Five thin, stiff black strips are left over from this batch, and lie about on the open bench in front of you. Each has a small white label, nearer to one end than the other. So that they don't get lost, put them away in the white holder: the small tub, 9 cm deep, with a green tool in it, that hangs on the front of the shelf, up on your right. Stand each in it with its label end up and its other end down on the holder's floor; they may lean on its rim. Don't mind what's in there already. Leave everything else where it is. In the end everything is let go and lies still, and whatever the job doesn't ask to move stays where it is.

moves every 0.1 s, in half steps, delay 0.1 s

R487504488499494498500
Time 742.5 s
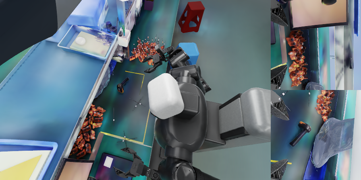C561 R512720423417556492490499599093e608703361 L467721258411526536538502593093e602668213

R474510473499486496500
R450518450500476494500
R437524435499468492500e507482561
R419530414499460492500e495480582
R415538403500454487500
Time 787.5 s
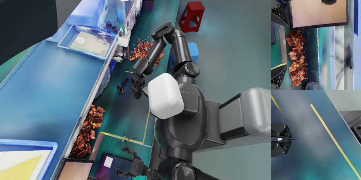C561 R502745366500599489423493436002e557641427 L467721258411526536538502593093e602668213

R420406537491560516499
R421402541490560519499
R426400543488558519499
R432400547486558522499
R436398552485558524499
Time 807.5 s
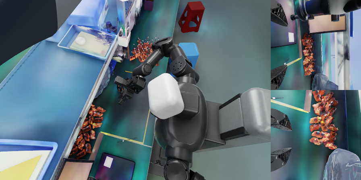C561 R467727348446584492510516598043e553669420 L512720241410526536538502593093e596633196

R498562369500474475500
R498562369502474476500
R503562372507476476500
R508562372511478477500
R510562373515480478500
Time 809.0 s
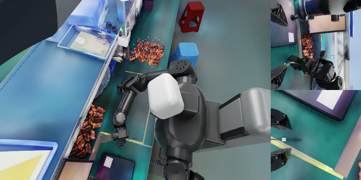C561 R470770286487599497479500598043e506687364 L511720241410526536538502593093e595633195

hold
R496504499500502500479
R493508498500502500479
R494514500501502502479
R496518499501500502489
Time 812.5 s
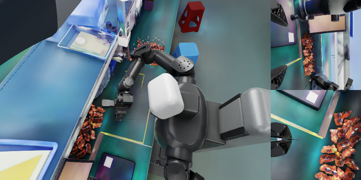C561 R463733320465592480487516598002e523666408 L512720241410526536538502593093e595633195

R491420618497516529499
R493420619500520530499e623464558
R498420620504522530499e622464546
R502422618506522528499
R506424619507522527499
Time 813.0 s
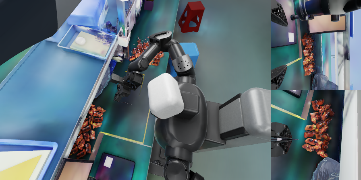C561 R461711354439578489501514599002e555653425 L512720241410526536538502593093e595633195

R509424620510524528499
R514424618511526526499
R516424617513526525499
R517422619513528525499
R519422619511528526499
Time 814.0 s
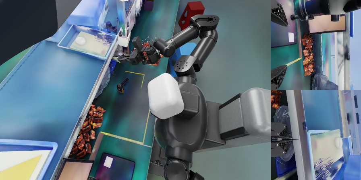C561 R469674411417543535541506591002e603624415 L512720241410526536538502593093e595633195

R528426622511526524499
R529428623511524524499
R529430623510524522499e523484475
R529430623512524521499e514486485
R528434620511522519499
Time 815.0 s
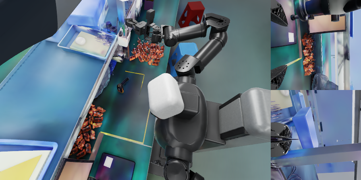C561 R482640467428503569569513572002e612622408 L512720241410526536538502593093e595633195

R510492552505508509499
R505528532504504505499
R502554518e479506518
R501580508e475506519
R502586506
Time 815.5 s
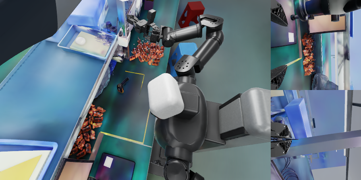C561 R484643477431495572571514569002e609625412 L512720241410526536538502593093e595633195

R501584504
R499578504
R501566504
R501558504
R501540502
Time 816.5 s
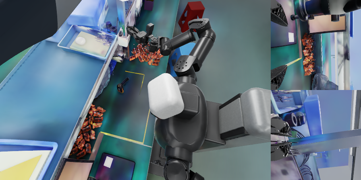C561 R484665478431497572571514569018e601631417 L512720241410526536538502593093e595633195

hold
hold
hold
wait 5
R501490502
R501478504
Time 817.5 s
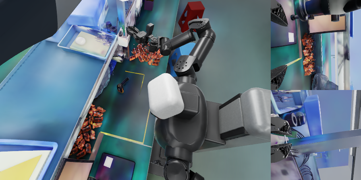C561 R484665478431497572571514569019e602630417 L512720241410526536538502593093e595633195

R509462495
R519454487
R542472462501500496515
R561496440500502489515
R569532431502502480540
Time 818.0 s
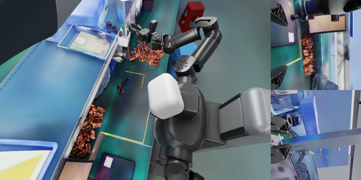C561 R491658473431498573572512568026e608624412 L512720241410526536538502593093e595633195

R568554434500502477534
R552552450499502479540
R538540463499500485538e504468482
R519522481499500492528e495480493
R508512493499500496516
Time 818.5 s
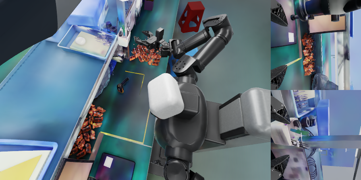C561 R503667461433508573574500568082e614615403 L512720241410526536538502593093e595633195

R499502498500500500505
hold
hold
hold
hold
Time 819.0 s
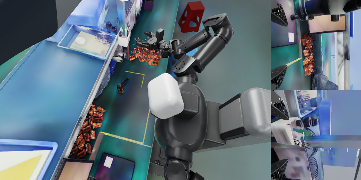C561 R504668460433509574574499567093e614614403 L512720241410526536538502593093e595633195

hold
hold
hold
hold
hold
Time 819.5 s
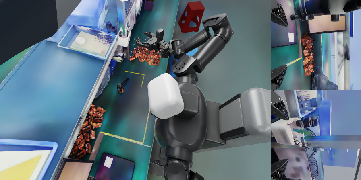C561 R504668460433509573574500568093e614614403 L512720241410526536538502593093e595633195

hold
hold
hold
hold
hold
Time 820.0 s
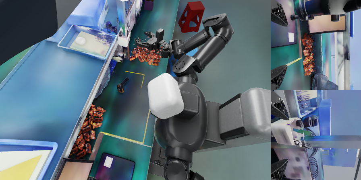C561 R504668460433508574574500568093e614615403 L512720241410526536538502593093e595633195

done
